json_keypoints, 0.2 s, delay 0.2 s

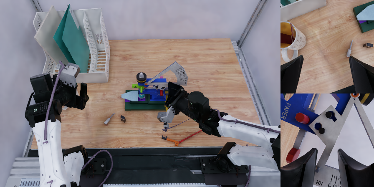R 291 -84 180, 73 61 -32, 5 41 91, 34. L 229 301 240, 78 -26 -57, -34 -94 -4, 76. Camera -200 51 920, 53 0 -85, -1 -100 -1
{"right": {"points": [203.5, -157.4, 218.0, 289.4, -95.5, 155.3, 292.0, -73.0, 204.8]}, "left": {"points": [135.1, 332.7, 308.6, 212.4, 256.5, 238.4, 244.9, 346.5, 241.9]}}

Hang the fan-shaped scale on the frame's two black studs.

{"right": {"points": [204.3, -156.2, 222.9, 292.4, -93.7, 163.9, 293.9, -72.2, 214.5]}, "left": {"points": [135.2, 332.7, 308.5, 212.4, 256.5, 238.3, 244.9, 346.4, 241.7]}}
